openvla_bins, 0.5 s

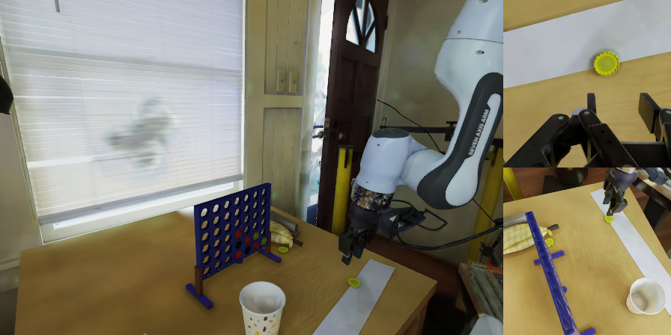R 268 239 692, -10 92 38, -82 14 -56, 46. Camera 479, 1 -97 -25

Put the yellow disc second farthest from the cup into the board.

131 147 132 112 132 118 134
